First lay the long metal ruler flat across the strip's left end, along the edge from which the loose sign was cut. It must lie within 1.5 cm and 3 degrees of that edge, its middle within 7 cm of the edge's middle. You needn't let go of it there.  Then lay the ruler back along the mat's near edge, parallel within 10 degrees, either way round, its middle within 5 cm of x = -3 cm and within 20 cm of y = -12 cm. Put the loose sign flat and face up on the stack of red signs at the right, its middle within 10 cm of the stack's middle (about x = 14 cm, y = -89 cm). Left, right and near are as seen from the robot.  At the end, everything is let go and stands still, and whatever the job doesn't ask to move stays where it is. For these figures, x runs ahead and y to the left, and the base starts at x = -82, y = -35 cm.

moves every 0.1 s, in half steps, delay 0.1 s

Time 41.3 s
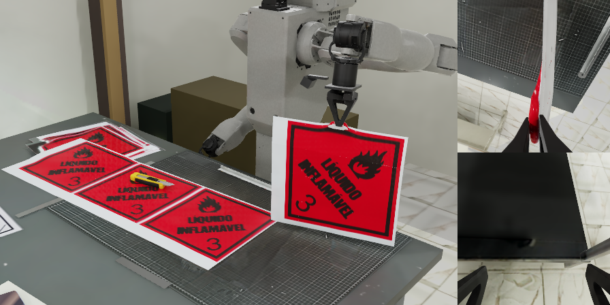C524 R448778777439562451429484569090e561707867 L566630578492599485544517588009e650614651 E505552

R500504500 L497462500
R500504500 L507488499
L507486499
L506482501
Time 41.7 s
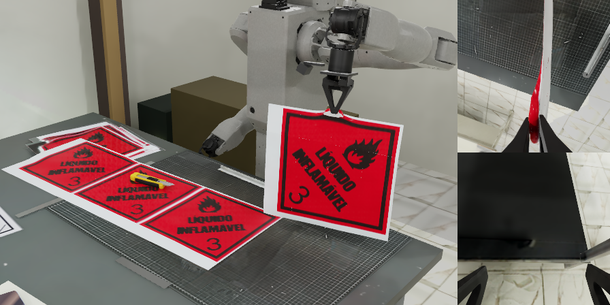C524 R448778777438562451429484569090e561706867 L564625578491598483545519587009e648610650 E505552

L504482499
L504484499
L503488500
L501490502
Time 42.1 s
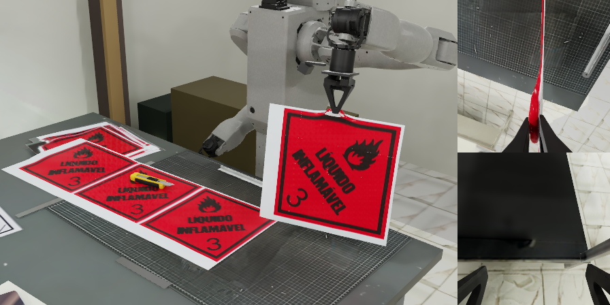C524 R448778777438562451429484569090e561706867 L565624578491598483544519588009e648610650 E505552

L500492500
L500496500
L500496500
L500496500
